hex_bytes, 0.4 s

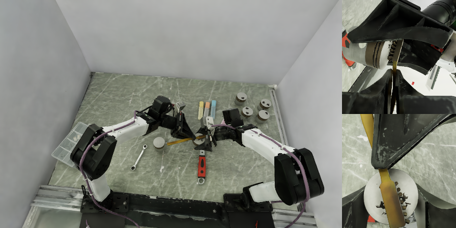R 115 793 352, -93 36 -2, -2 0 100, 55. L 93 740 353, 93 36 -11, 36 -93 4, 6. Camera 901, 0 85 53, 100 0 0

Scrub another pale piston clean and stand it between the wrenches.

7FA80D7FB8097F97F9D6272178F7BB8337FC7FAFFF
